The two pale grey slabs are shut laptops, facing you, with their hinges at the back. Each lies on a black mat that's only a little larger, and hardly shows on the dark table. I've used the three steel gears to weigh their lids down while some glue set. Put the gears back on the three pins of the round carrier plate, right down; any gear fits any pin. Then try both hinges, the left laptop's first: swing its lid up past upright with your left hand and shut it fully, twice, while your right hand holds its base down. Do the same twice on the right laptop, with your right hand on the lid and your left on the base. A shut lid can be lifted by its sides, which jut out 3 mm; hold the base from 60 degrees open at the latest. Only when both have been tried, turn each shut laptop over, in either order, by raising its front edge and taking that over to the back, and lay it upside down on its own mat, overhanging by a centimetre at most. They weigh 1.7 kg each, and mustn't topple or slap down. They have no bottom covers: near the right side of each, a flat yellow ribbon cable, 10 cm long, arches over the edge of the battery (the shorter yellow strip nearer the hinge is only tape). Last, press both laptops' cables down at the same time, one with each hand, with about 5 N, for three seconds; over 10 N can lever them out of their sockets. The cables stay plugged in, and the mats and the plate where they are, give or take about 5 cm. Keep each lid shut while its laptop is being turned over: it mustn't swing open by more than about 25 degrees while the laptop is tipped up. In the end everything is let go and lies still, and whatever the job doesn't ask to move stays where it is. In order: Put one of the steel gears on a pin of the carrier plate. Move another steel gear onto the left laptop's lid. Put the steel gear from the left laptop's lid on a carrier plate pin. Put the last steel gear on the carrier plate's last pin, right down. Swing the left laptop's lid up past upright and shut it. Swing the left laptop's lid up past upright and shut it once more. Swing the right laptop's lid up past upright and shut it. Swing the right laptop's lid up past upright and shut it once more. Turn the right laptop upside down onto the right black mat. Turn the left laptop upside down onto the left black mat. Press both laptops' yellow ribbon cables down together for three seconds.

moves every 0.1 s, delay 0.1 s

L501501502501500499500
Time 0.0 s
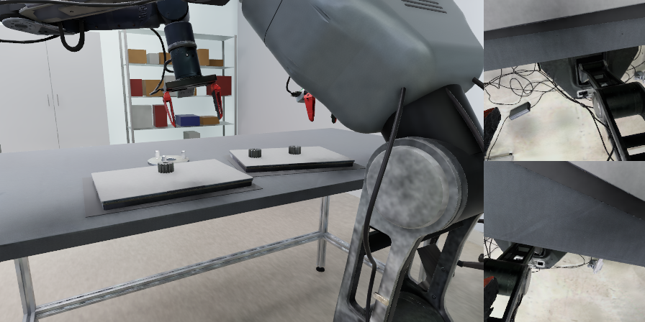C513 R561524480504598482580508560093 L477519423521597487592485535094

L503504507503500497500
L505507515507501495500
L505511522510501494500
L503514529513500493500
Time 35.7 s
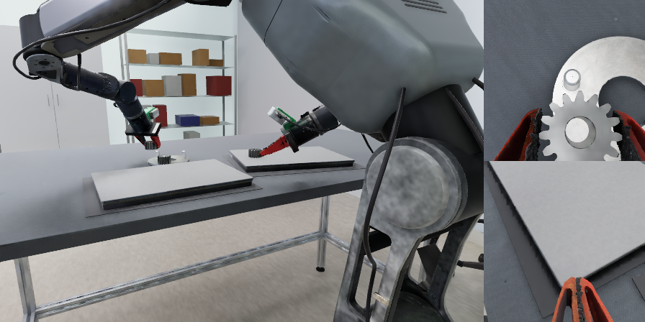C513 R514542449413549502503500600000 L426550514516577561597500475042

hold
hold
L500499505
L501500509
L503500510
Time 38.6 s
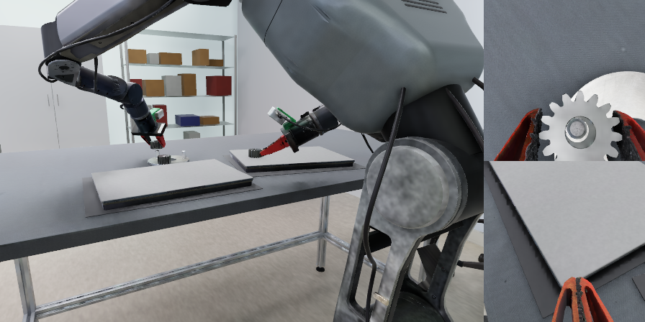C513 R514542449413549502503500600000 L428551524516577562597500475042

L500503499
L500503498
L501503498
L501502499
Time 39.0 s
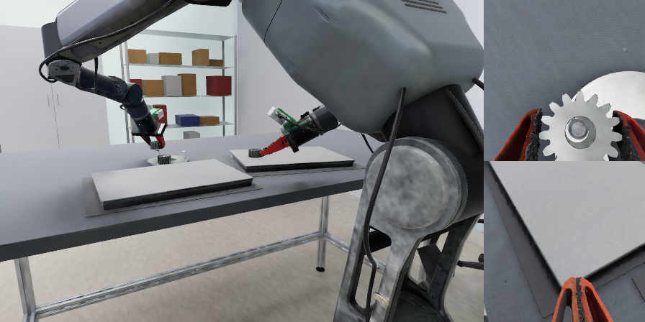C513 R514542449413549502503500600000 L428552524516577562597500475042

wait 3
L501501499
L502501499
L501502499
L499502499
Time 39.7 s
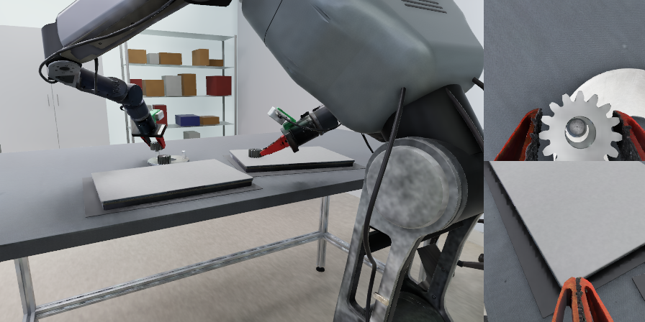C513 R514542449413549502503500600000 L428552524516577561597500475042

L500505500
L500507500
L500507501
L500508500
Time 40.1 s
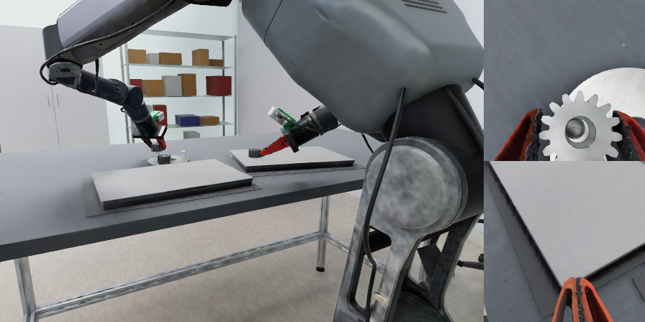C513 R514542449413549502503500600000 L428554524516577562597500475042

L501508499
L501507499
L501506499
L501506499
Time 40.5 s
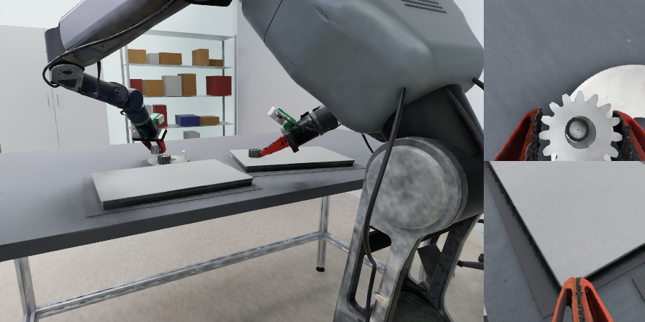C513 R514542449413549502503500600000 L428556524516577562597500475042

L501505500
L501505500
L501504500
L500504500
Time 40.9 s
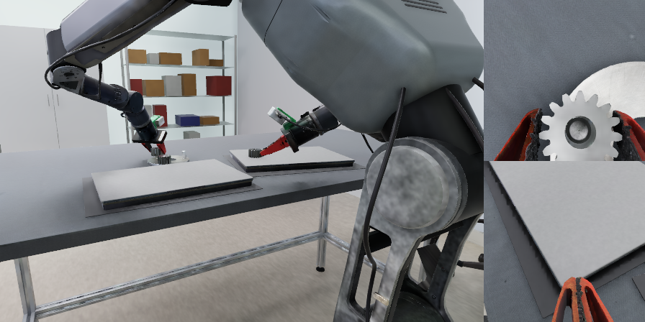C513 R514542449413549502503500600000 L428558524516577561597500475042

L500503500
L501503500
L501503500
L500503500
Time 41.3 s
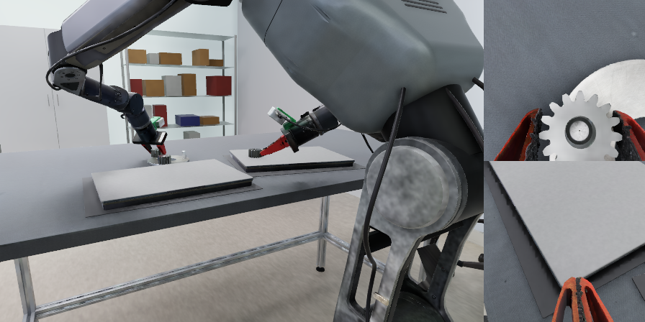C513 R514542449413549502503500600000 L428559524516577561597500475042

L501503500
L501503500
L501503500
L501504500
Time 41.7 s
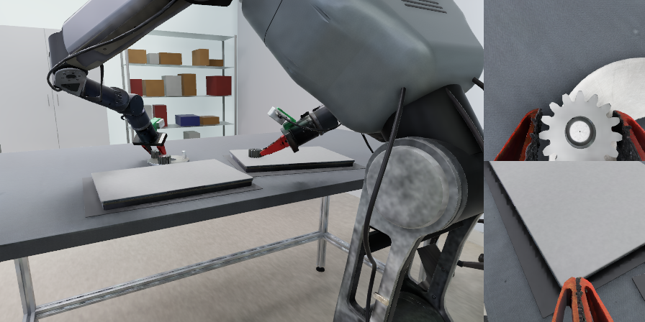C513 R514542449413549502503500600000 L428560524516577561597500475042

L500503500
L500503499
L501503499
L501503499
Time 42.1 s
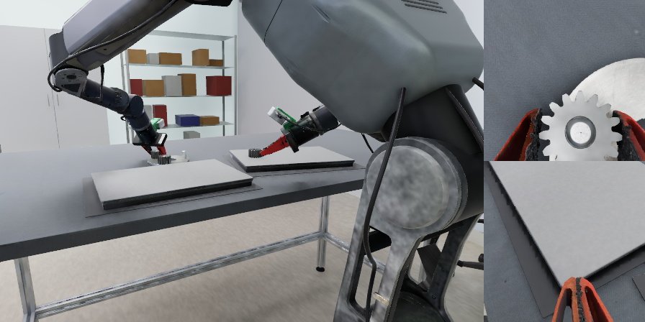C513 R514542449413549502503500600000 L428560524516577562597500475042

L501502499
L500502499
L501502499
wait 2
L500501500500500500519
L500501500500500500519
L500501500500500500514
L498501498
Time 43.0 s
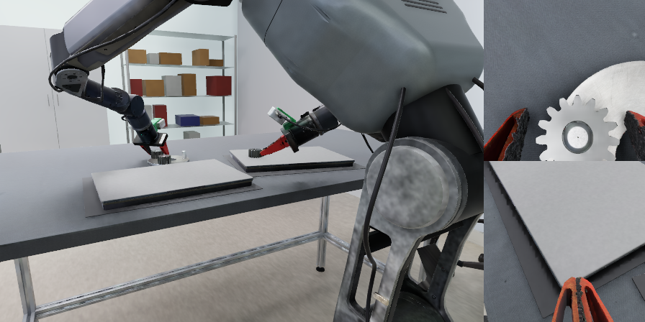C513 R514542449413549502503500600000 L428560525516577562597500475059

L498501498
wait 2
L502483499502502500500
L505467499505504501500
L511456498506507501500
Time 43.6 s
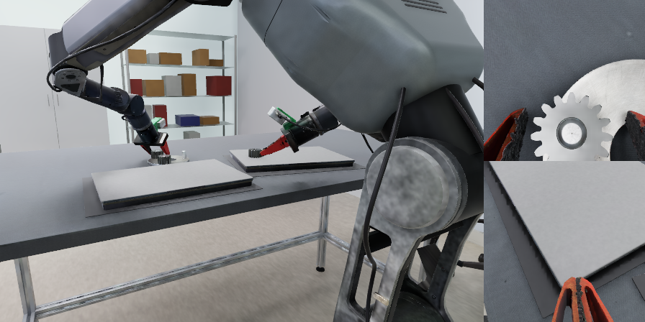C513 R514542449413549502503500600000 L430557524517576563596500473060

L516454496505508502500
L520456494505508502500
L522456494506508503500
L521456494506508503500
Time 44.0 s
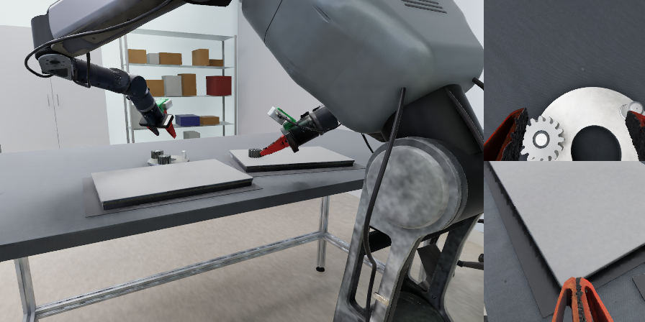C513 R514542449413549502503500600000 L437541523523571566593504463060

L521456494506508503500
L512472497503505503500
L503488499
L499497500
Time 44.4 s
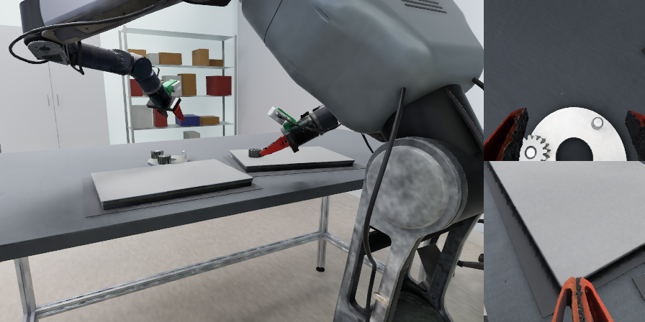C513 R514542449413549502503500600000 L444527521526568568589510456060

hold
hold
L515508498498502500500
L556526492494507500500
L607543483490513499500
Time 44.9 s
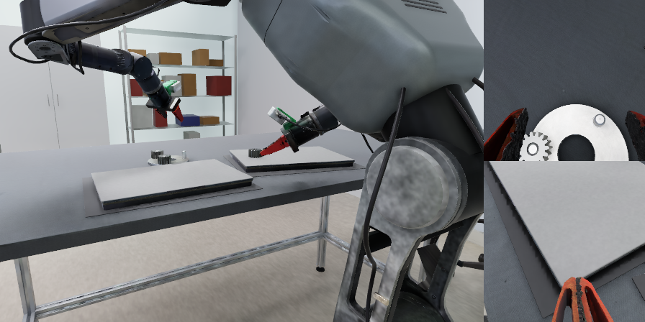C513 R514542449413549502503500600000 L445529521525570567589510456060

L649546473489518498500
L604525481494513498500
L598514477497511497500
L586510475498507498500
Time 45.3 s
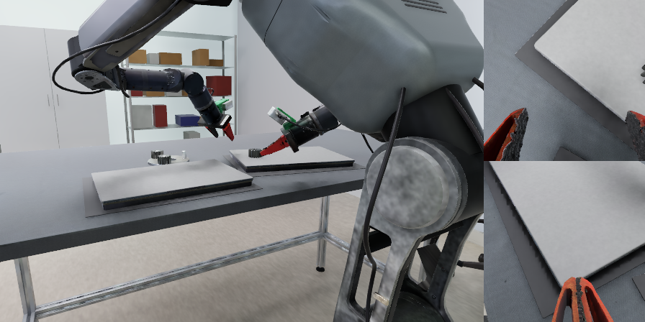C513 R514542449413549502503500600000 L488543513536577553581503441060

L585507473498508496500
L550499486499506496500
L512498498
L498500502
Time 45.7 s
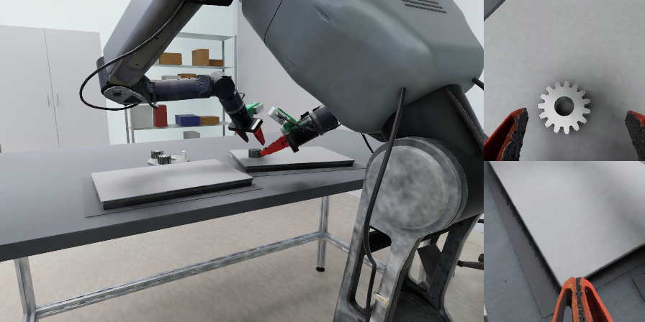C513 R514542449413549502503500600000 L512545505543576548576499435060

L498500501
L498500501
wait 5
L501505503500499501506
L502510506500499501506
L503514507
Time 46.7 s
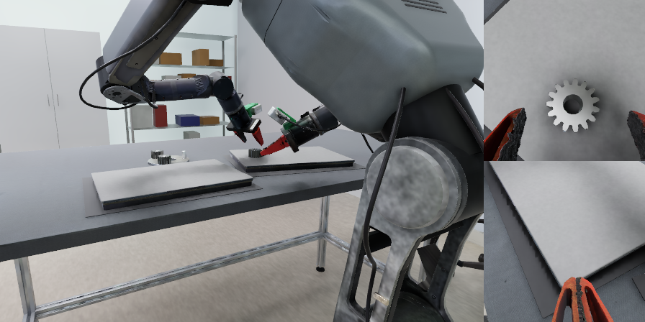C513 R514542449413549502503500600000 L510546507541577549577500436063

L506514505
L506514506
L506514505501501500495
L507515503501501500495
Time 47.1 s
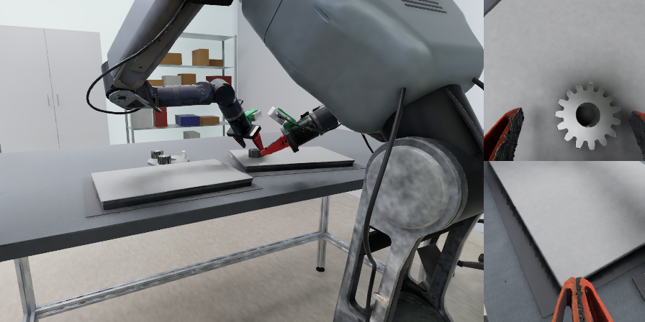C513 R514542449413549502503500600000 L510552510540577549577501436064

L508514501
L506509500500500499493
L504505500500500499493
L503502500500500499470
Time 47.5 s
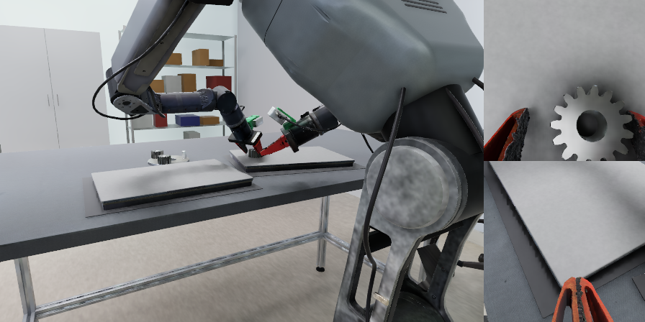C513 R514542449413549502503500600000 L511556510540577549577501436056

L503501500500501500473
L501501500500500500485
L501501500500500500487
L501501500500500500487
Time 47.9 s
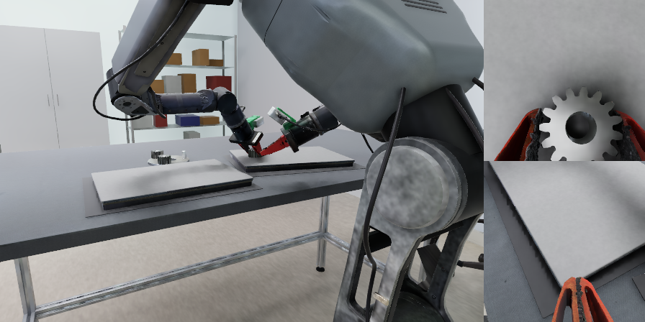C513 R514542449413549502503500600000 L512556510541577549577500436042

L501501500500500500487
L499485500503502500490
L497470501507504500490
L489458502509505500490
L482453503510505500490
L486469502506503500490
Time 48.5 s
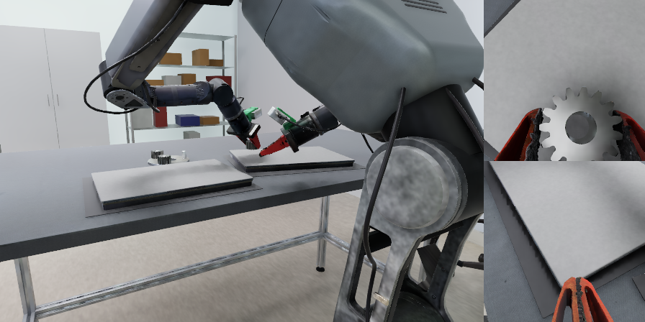C513 R514542449413549502503500600000 L509547510542574552574505433042

L494486501503502500490
L503495499
L506495498
L506495499
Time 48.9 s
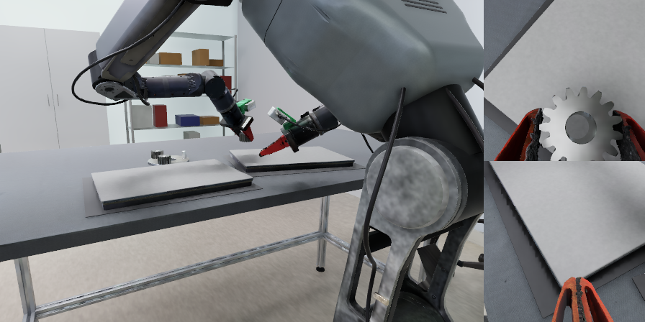C513 R514542449413549502503500600000 L505543511542573554574507433042

L506495499
L505496499
L503497500
L502498500
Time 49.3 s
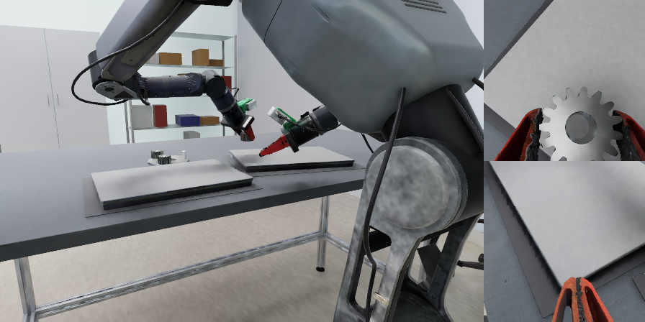C513 R514542449413549502503500600000 L506542511543572554573507432042

hold
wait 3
L484505503498497501490
L442516510495491501490
L389525515492482500490
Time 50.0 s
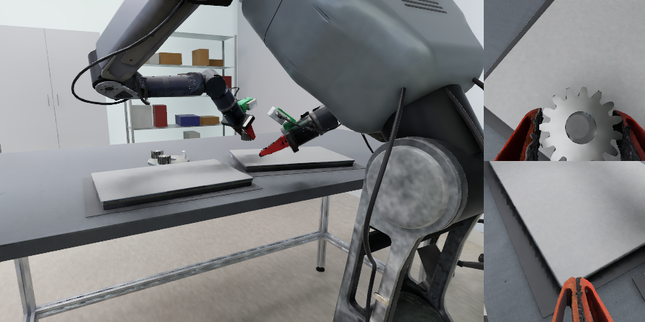C513 R514542449413549502503500600000 L505542511544572554573506432042

L402522512494483502490
L387517505494480502490
L392508499496481498490
L399505499498481499490
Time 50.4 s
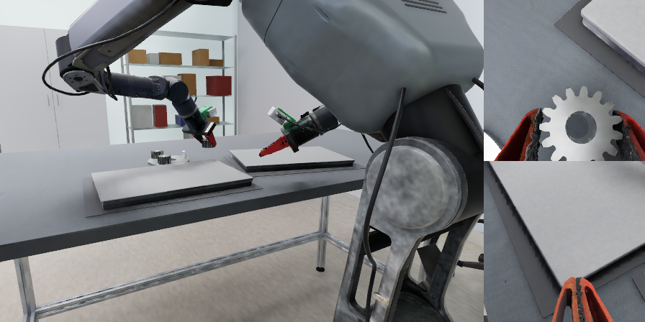C513 R514542449413549502503500600000 L469549514534576556585500448042

L433504497498487502490
L480502497499496500490
L505499500
L503500500
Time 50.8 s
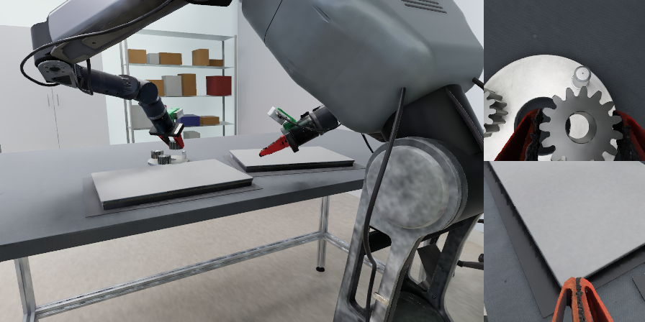C513 R514542449413549502503500600000 L447550514524577559592501461042

hold
L499501499
L499501499
hold
L498501499
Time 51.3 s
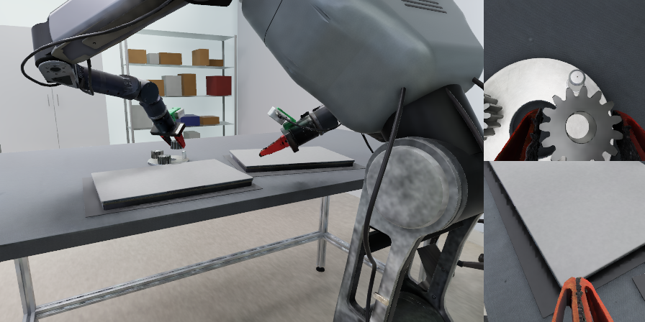C513 R514542449413549502503500600000 L447550514525577559592500461042

L501501503
L503502507
L505502509
L505501510
L504501509
L503500508
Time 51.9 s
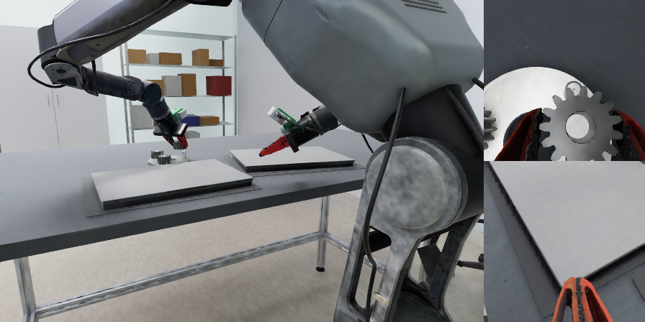C513 R514542449413549502503500600000 L449551516525577558592500461042

L503500507
L502500507
L502500507
L502499506
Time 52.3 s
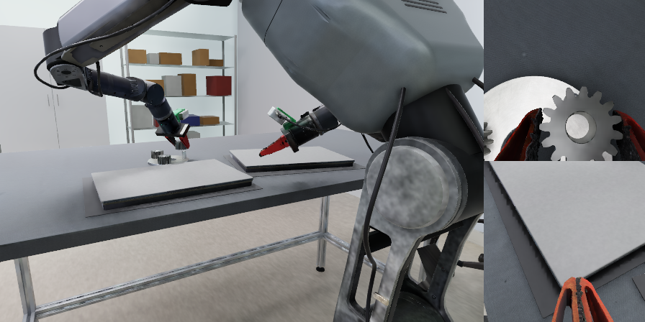C513 R514542449413549502503500600000 L450551519525577558592500461042

L502499506
L501499505
L501499505
L500499505
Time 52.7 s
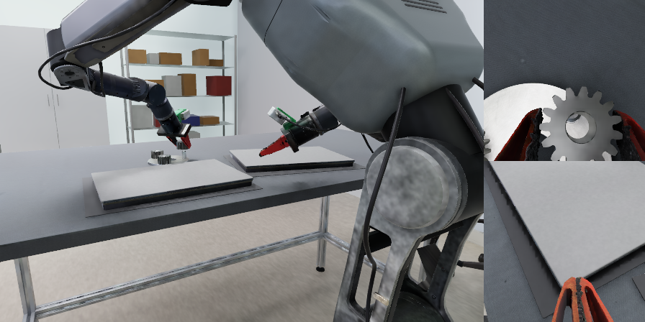C513 R514542449413549502503500600000 L451551520525577558592500461042

L500499504
L501500504
L500499503
L500500503
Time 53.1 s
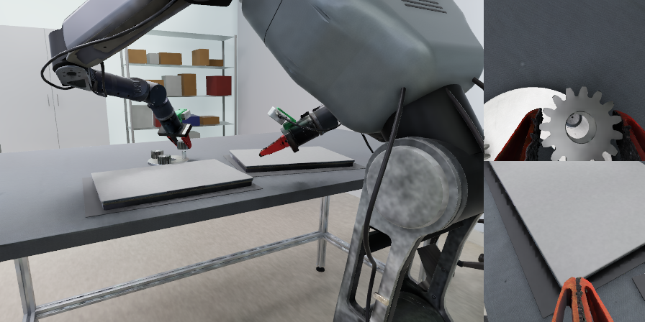C513 R514542449413549502503500600000 L451551521525577558592500460042

L500501502
L500502502
L501502502
L500503502
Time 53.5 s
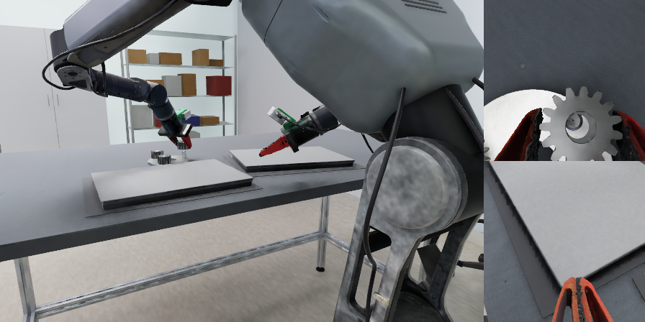C513 R514542449413549502503500600000 L451552521525577559592500461042

L500504501
L500504501
L501504501
L501502501
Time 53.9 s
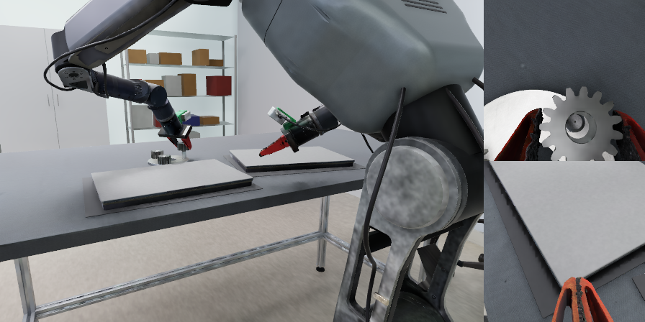C513 R514542449413549502503500600000 L451553522525577558592500461042

hold
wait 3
L499502501
L499502501
L500503500
